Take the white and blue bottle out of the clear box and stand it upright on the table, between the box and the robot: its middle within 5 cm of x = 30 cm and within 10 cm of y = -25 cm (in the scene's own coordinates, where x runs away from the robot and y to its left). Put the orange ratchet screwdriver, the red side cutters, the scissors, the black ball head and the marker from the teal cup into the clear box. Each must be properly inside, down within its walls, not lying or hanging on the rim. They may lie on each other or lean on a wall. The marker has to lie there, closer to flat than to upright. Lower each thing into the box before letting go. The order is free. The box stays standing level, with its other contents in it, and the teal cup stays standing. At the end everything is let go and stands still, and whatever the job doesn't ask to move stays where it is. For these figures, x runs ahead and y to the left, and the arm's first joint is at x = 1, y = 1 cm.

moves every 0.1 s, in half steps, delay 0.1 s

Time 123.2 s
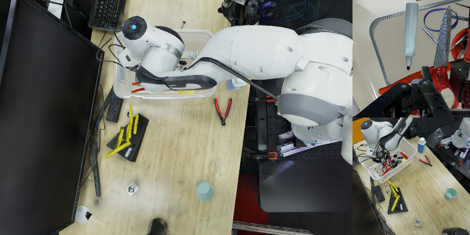C587 R473736311501600495597498477027e570614276

R480534518511504502490
R480522518510504500490
R482516516510502500490
R482514516510502500515
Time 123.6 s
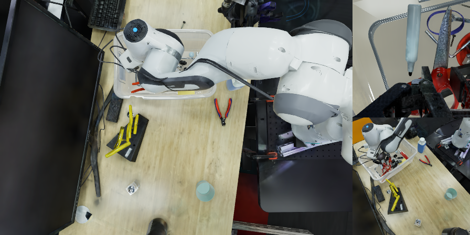C587 R472740312500600495597499476027e569617277

R484514516510502500515
R485514514510502500515
R485514514510502500510
R486514510507502500500
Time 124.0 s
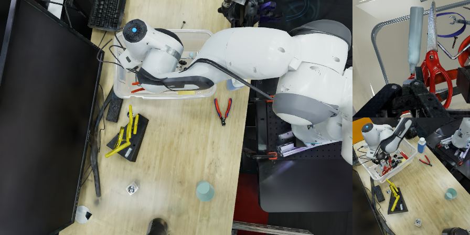C587 R472740313501600498597499476042e569617277

R487512505
R492508502
R494502501
hold
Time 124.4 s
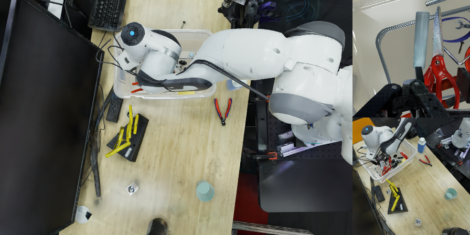C587 R470742314500600500597499475042e568619277

R501496498
R503496499
R504498498
R506498499
R506498499
R506498499
R506498499
R506498499
R506498499
R504498498
R504498498
R504498498
R504498498
R503496499
R503496499
R503496499
hold
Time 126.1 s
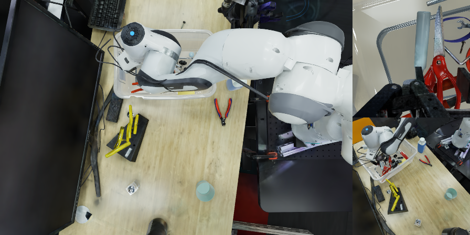C587 R470742314500600500597500475042e568619277

hold
hold
hold
hold
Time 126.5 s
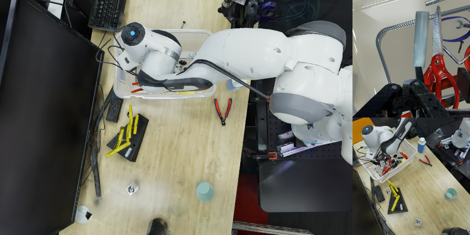C587 R470741314500600500597500475042e568619277

hold
R499490502
R499478502
R504446498
R512416493503500499500
R544390472507496497500
R576374453512494496500
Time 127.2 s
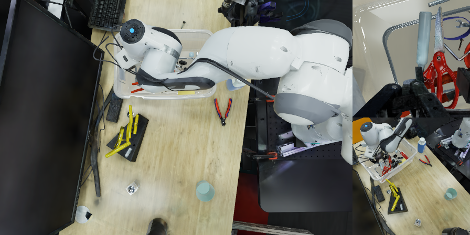C587 R470734314498600501597502476042e570614276

R604372433516494494500
R622376421518492495500
R634392414521492495508
R640408416524492497508
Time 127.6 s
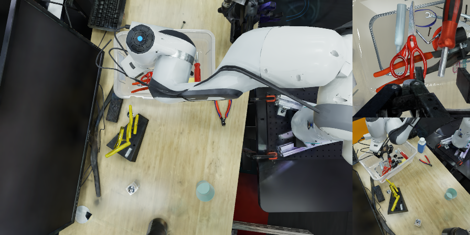C587 R481716306500600508598502481042e582598269

R646436418526492498515
R646456418524490500508
R647478416524490500515
R644490417524490500508
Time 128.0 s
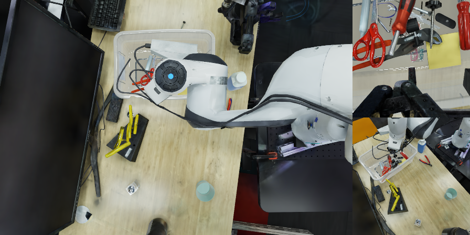C587 R501707293501598522599501487057e600584258

R640502416524490500515
R635510416522490500508
R627530417522490500515
R619544421522490500508
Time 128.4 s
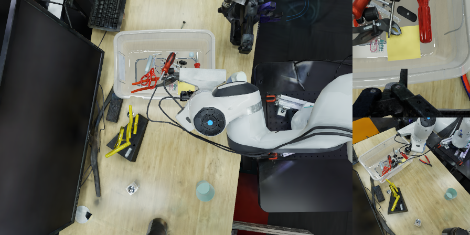C587 R523709280502594535600500494072e615578252

R601566433519492501507
R583580443516494501500
R551590460509496501500
R526596472
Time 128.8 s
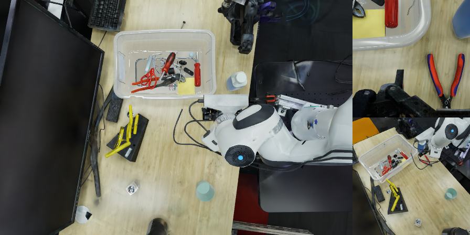C587 R541720270501589545600499499079e620577249

R502602482502502501500
R488608489
R478594493
R470578499
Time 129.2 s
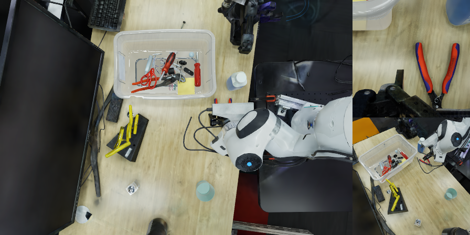C587 R548735266499588547600500501079e610579250

R463550504
R461528507
R463514508
R464506507
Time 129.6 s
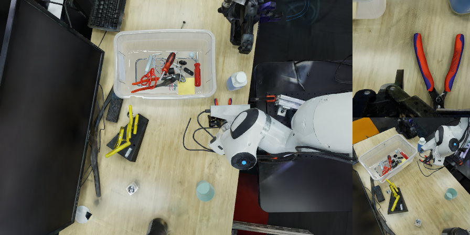C587 R547740266501589546600499500079e602582251

R467504506
R468504507
R472506505
R482508502
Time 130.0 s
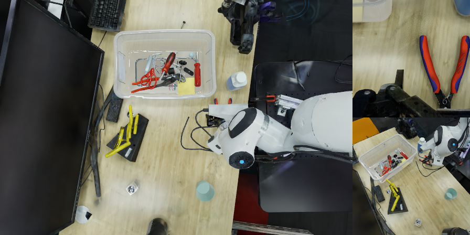C587 R545740267500589546600500500079e602582251

R491508499
R498506499
hold
R502496501
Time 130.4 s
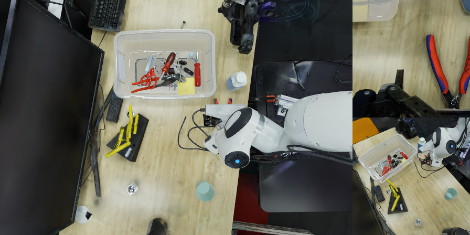C587 R543742267500589546600500499079e599584251

R502494501
R502494501
R502494501
R502494501
R502494501
R502494501
R502494501
R508500503
R513508502
R529522503
R548538501
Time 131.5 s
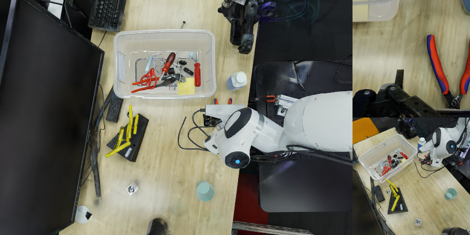C587 R543742267500588547600501499079e598584251

R549554499
R543566493
R530566491
R521560490496500495500
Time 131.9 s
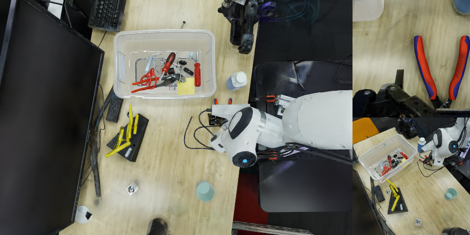C587 R549746268499588548600502500079e596585252

R511550491
R503540492
R498530492
R497524493
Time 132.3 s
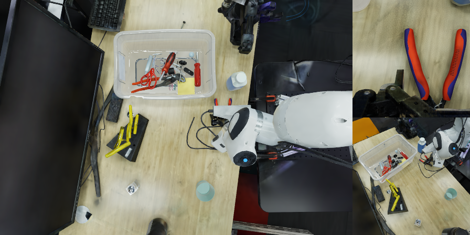C587 R551751268500588548600500500079e592588252

R497520493
R499518494
R500518493
R501516496
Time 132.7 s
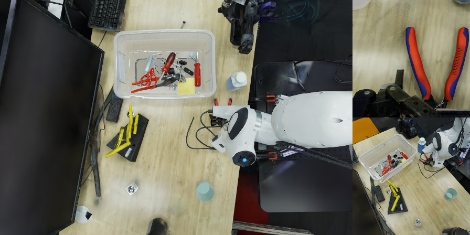C587 R551752267500588548600500500079e590589252

R501512496498502499460
R499508497498500499460
R498502499500500500460
R500498500500500500460
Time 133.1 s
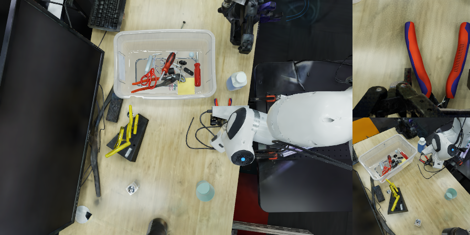C587 R551754267501588547600500500056e589590252

R502496501500500500460
R504498501500500500460
R503498499500500500460
R503498499500500500460
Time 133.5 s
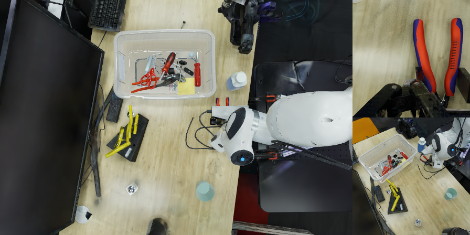C587 R550754267500588547600500500042e589590252

R503498499
R503498499
R503498499
R503498499
R503498499
R503498499
R503484499
R502472501
R502448501
R502422501
R504402501
R506390502
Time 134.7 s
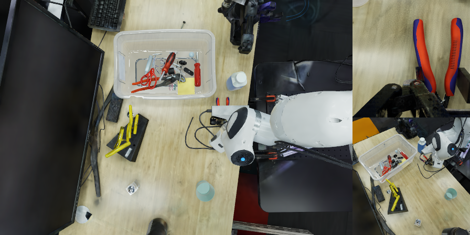C587 R549750266500589546600500499042e594587252

R509386504
R514386507
R516400509
R516416509
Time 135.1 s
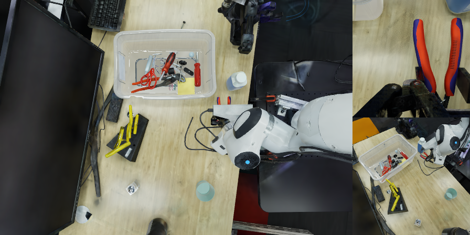C587 R549738266500589546600501499042e606581250

R516440509
R515462506
R514476505
R512482503
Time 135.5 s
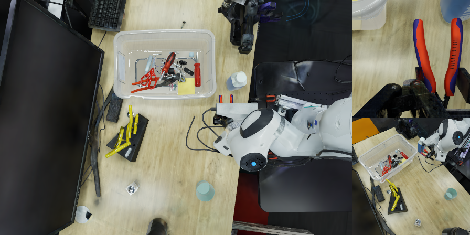C587 R549731266498589546600502500042e615578249

R509482501
R508482503
R505482503
R502486504
